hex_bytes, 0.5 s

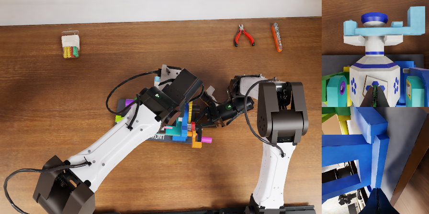R 124 875 278, -88 37 -30, 38 93 2, 0. L 17 732 309, -1 87 50, 99 7 -10, 3. Camera 906, 1 93 36, 100 -1 0

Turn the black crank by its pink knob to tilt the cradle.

800800800800800800FFF8A381B776841752811FFF
